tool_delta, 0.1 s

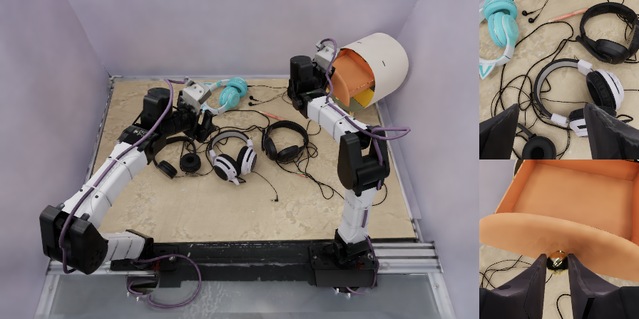R 291 728 704, 69 20 70, 72 -4 -69, 21. L -97 699 509, 63 43 64, 72 0 -70, 63. Camera 954, 0 88 48, 100 0 0

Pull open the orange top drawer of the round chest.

R495507491498499502479 L500500500500500500499
